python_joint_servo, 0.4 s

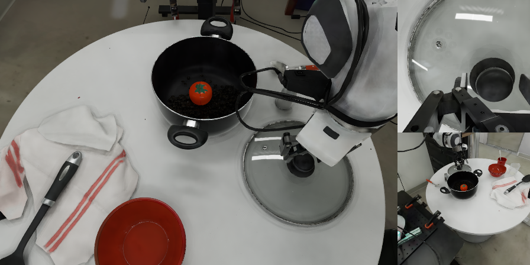R joints 16 65 -3 -70 3 135 14, 715 180 54, -2 0 -100, 2 100 0, 66. Camera 912 -44 560, -46 1 -89, 2 100 0
arm.servo_j([0.278, 1.137, -0.048, -1.222, 0.053, 2.356, 0.245])
arm.gripper.move(0.066)

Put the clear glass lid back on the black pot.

arm.servo_j([0.280, 1.161, -0.050, -1.190, 0.051, 2.358, 0.248])
